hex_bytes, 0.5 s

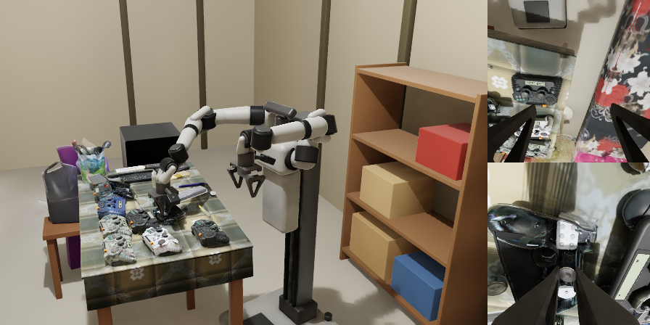R -307 789 1589, 0 100 -1, -83 -1 -55, 19. L 7 605 1395, 0 100 0, 55 0 -83, 89. Base. Camera 816, 0 34 94, 100 0 0

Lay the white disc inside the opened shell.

7FB7FB8098087FA8009F680080080080080080002C800800800
